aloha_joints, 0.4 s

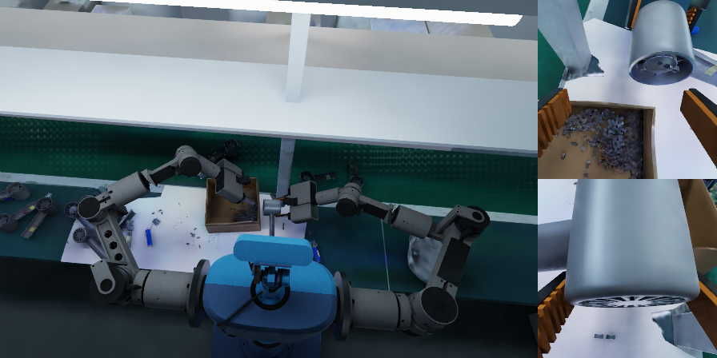R joints -2 61 -99 -74 -41 143, 366 -9 153, 6 77 -64, 98 7 18, 57. L joints -14 54 -92 -126 62 24, 390 99 197, 1 -67 -74, -97 -18 14, 68. Camera -178 -2 1203, 54 4 -84, 9 -100 1
[-0.247, 0.948, -1.602, -2.193, 1.090, 0.423, 0.99, -0.042, 1.067, -1.727, -1.296, -0.721, 2.491, 0.84]

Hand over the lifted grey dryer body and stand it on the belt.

[-0.270, 0.984, -1.600, -2.256, 1.128, 0.448, 1.00, -0.040, 1.073, -1.726, -1.298, -0.721, 2.495, 0.77]
